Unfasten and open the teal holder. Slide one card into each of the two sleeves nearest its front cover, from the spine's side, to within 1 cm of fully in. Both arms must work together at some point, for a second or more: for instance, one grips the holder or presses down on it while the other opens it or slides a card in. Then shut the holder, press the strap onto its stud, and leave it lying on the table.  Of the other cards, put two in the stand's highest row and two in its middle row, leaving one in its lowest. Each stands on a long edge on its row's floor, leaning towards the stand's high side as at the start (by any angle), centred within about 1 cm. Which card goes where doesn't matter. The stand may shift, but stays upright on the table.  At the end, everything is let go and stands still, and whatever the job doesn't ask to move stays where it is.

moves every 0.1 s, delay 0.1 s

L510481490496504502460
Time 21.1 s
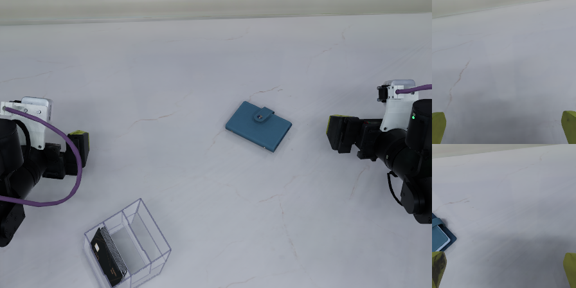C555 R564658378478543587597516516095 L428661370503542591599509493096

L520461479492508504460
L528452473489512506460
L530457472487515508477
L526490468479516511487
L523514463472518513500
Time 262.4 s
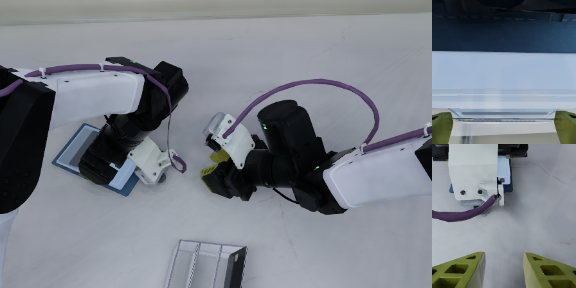C555 R495664355425555537545500590031 L447676367449584519463499407084

L489495502
L490495501
L490495501
L491495501
L492495501
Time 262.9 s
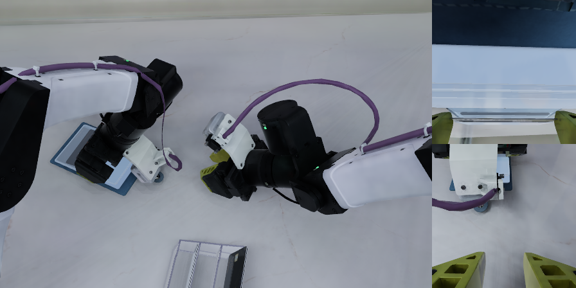C555 R495664355425555537545500590031 L446676368450585519463499407085

L495495501
L499495501
L501495501
L501495501
L502496501
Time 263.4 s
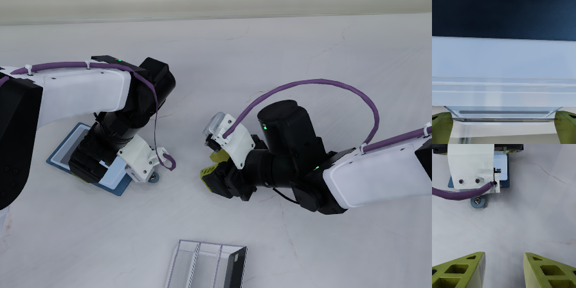C555 R495664355425555537545500590031 L443676368450585519463499407085

L502497500
L502498500
L502499500
hold
hold
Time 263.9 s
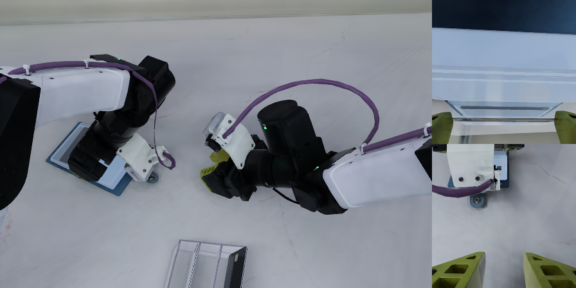C555 R495664355425555537545500590031 L443675368450584520463500407085

hold
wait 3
L500500500500499500514
L500500500500499500511
L500500500500499500507
hold
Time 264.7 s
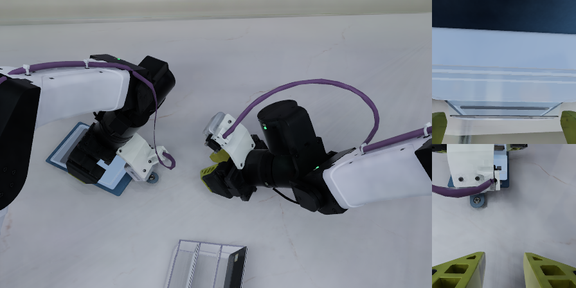C555 R495664355425555537545500590031 L443675368450584519463499407094

hold
hold
L501489501
L501478501
L495474502502494496500
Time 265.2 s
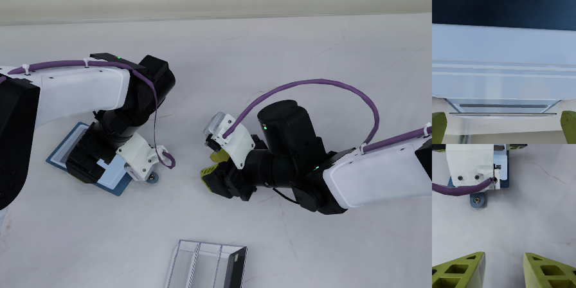C555 R495664355425555537545500590031 L443674368450584519463499407094

L488474503503488493500
L488483501503482490500
L491494500503478488500
L497502496502477486500
L502506494502476485500
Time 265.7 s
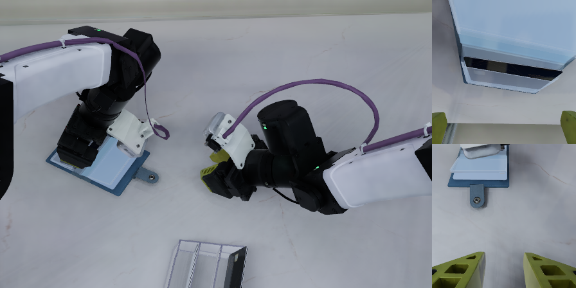C555 R495664355425555537545500590031 L440665371452586517479508403094

L502507495502475484500
L502508496502475484500
L502509497502475484500
L503509497502475484500
L504509498503475483500
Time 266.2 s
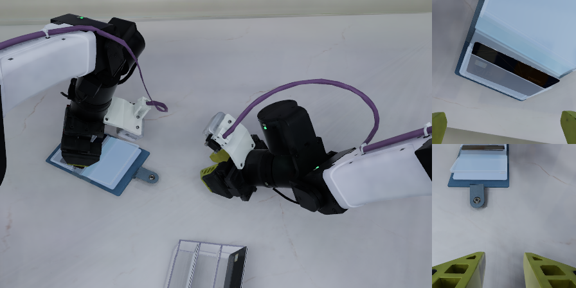C555 R495664355425555537545500590031 L438665370461592510509515401094

L504509499503474483500
L504508499503474483500
L505507500504474483500
L505506501504475482500
L506505502505475482500
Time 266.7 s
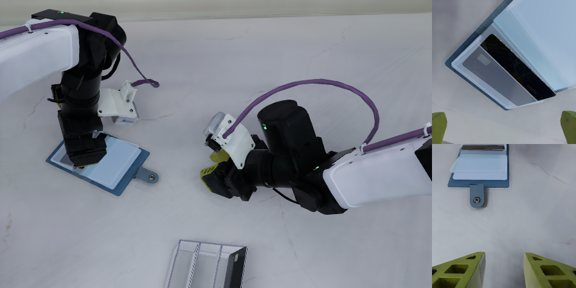C555 R495664355425555537545500590031 L437667369472596505540516410094

L506504503506475482500
L507504503507475482500
L507505503507475482500
L507505505507475482500
L508505506508474482500
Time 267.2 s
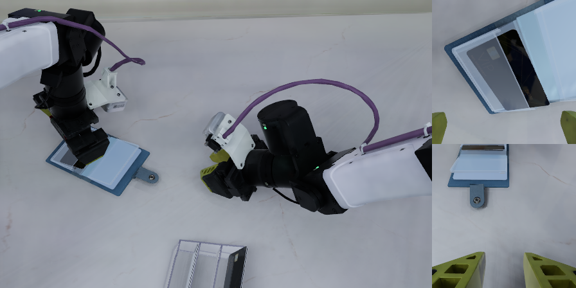C555 R495664355425555537545500590031 L436667369485599504567513426095

L508505507508474481500
L508504507508475481500
L508504509509475481500
L507505510508481484500
L507507511507486487500
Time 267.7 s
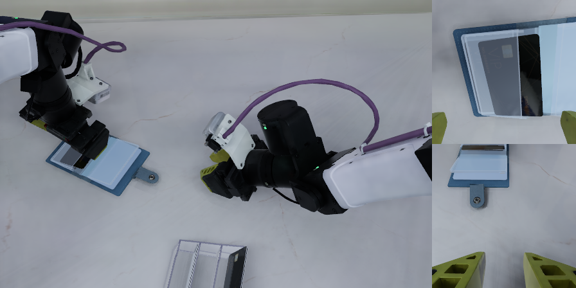C555 R495664355425555537545500590031 L435668368497600507587506451095

L506508512506491489500
L504509511505493490500
L502510510505494491500
L503509508504495492500
L505507507504497493500
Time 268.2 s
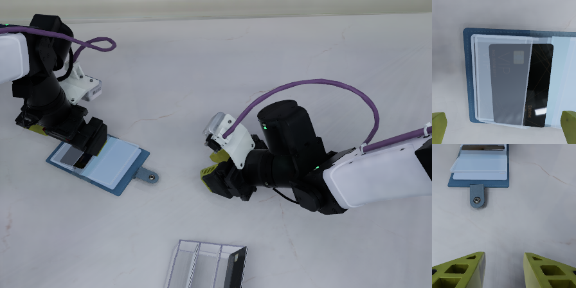C555 R495664355425555537545500590031 L434670369501599510592503461095

L507505507504499493500
L507505507503499493500
L507505506503499494500
L506504506503499494500
L505504505502500495500
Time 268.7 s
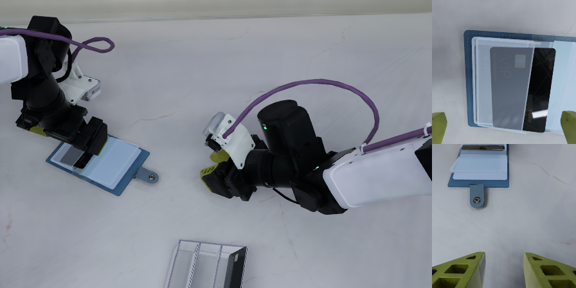C555 R495664355425555537545500590031 L435671370504599512593501463095

L503502504502500496500
L502501503
L501501501
hold
hold
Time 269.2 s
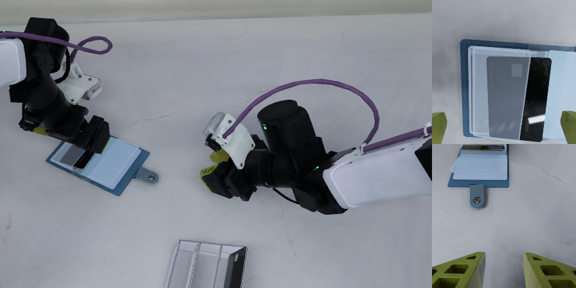C555 R495664355425555537545500590031 L436671371508599514593498463095

hold
hold
R485501500498498495518 L500505500499504502500
R471502501495496490518 L501510502498507502500
R467502501495496489510 L501511502498507502500
R466508500493496485500 L501515503497507502500
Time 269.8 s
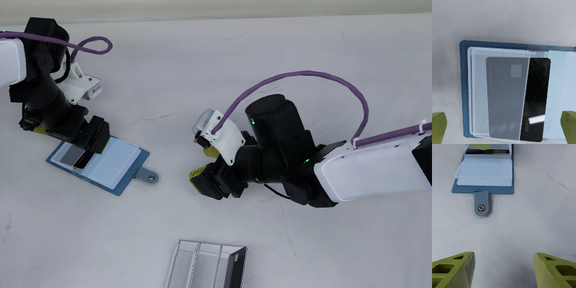C555 R489662355425557535542499591048 L436671371508599514592498462095

R472518497491497481500 L501518503496507502500
R476522497491497481500 L501518504496506502500
R480522496492497482500 L501515505497505502500
R487523495492498483500 L501512506498504502500
R489522496493498485500 L501511505498504501500
